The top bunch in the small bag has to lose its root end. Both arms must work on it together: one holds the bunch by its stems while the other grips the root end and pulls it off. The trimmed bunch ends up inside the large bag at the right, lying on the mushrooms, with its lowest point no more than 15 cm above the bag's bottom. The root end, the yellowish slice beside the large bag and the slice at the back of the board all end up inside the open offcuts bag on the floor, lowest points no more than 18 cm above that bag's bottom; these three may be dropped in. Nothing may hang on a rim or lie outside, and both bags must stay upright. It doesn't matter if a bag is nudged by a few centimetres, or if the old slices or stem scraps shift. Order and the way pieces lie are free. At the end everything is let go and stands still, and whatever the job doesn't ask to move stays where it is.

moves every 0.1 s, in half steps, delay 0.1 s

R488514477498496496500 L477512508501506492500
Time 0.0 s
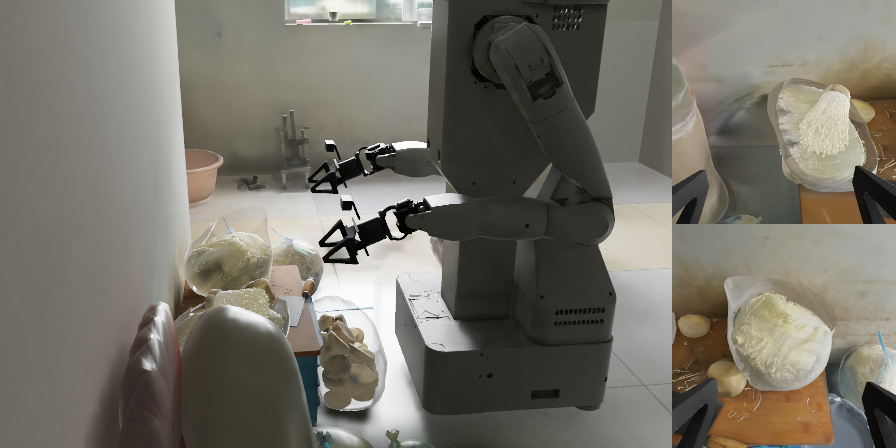C520 R478662761408537488488502599089e636650772 L489665639408538490489502599089e646651660

R472524455499494494500 L454524513502510482500
R464530442497492492500 L434522515500512480500
R465510464498494496500 L447506507499506490500
R467512467498494496500 L451510509499508488500
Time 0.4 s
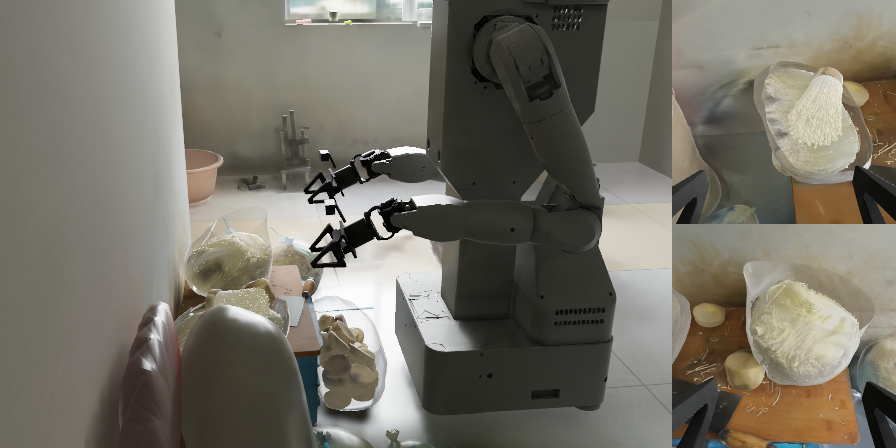C520 R475668752411542483483505598089e632652771 L482669641412548495496502600089e637654656

R466522456499494494500 L452526513500510482500
R464532442499492492500 L438528516500512480500
R468514459498494496500e458514502 L449508505499506488500
R467510465498494496500e457514504 L451510507499508488500
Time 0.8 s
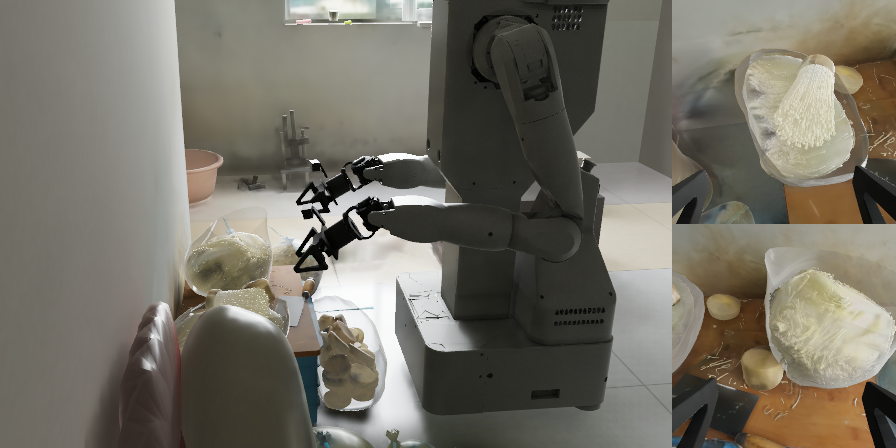C520 R470674743414546478479507597089e625655770 L473674645419558501503502600089e625658651

R466520458499492494500 L448524513500510482500
R461530448499492492500 L438530514500512478500
R468514459498494496500 L447508505499508488500
R466510460496494496500 L449506505499508488500
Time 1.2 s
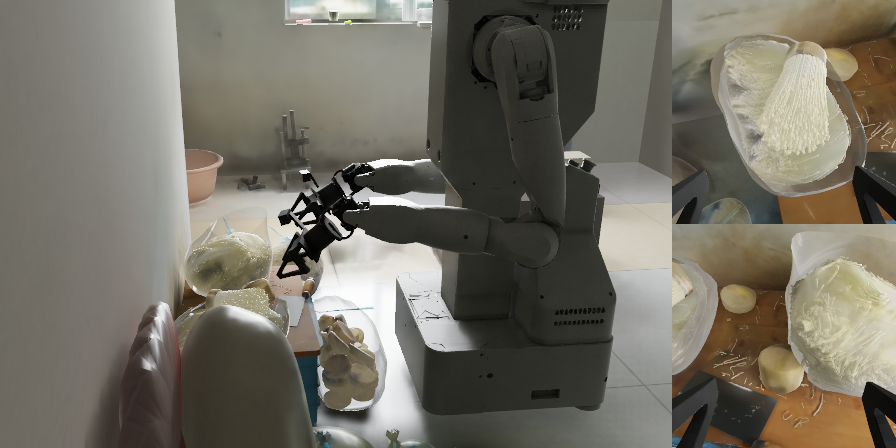C520 R466680734418551473474508596089e617657769 L463679648427568507511502599089e611659646

R465518452497494494500 L453524511500510482500
R463532446497492492500 L444532512500512478500
R468512455496494496500e454508497 L450518495498508482500e404442315
R466510460498496496500e452508499 L441530490496510476500e379430323
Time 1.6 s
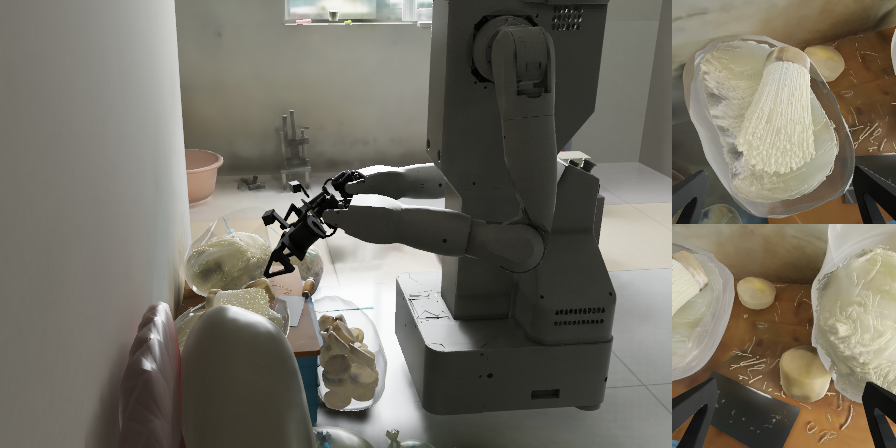C520 R461686724422554468469512594089e609659766 L457681653432573512517499599089e600657632

R462520458499494494500 L435542491495512471500e360418337
R459528450497492492500 L427544491495514469500e344410357
R468512463496494496500 L434534481494510475500e365418386
R466510456496494496500 L429536483495510471500e357412403
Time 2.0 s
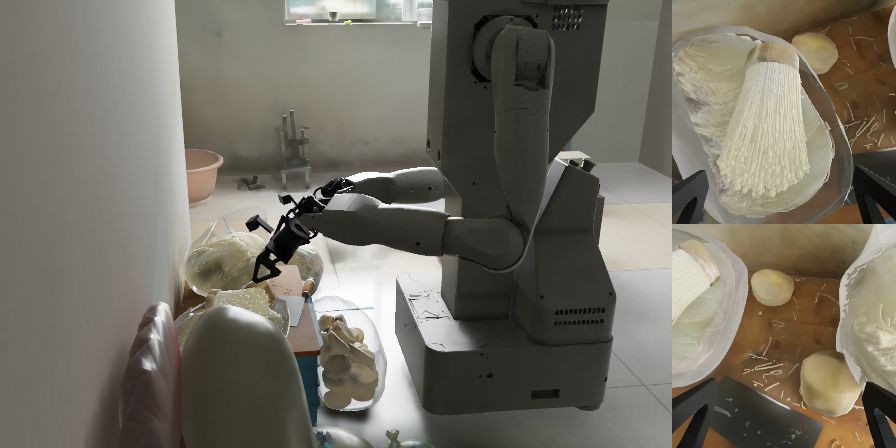C520 R456692715427558464466514593089e600660765 L450686656442580517524497597089e585650614

R461518450497492494500 L423540484495512469500e347406420
R458530441497492492500e431502487 L417542488495514467500e336400437
R464508460496496496500e446500497 L425534486497510474500e356408449
R457508471498496498500 L440522482498506480500e382416454
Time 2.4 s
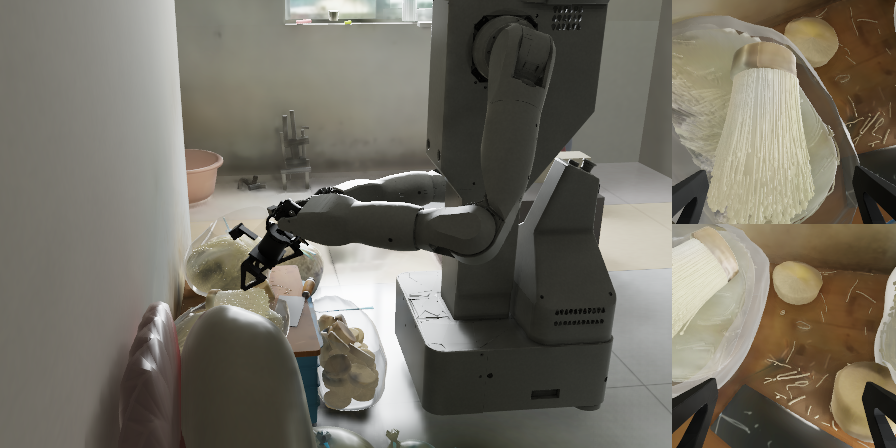C520 R452698704432561458461519590089e591661762 L444692658452586519530496595089e570641605

R444518474498494496500 L450508477497504486500e408426456
R441538466499492492500 L461498472497500492500e432436459
R454508473 L470490475e453448465
R450502479498498500500 L478484480
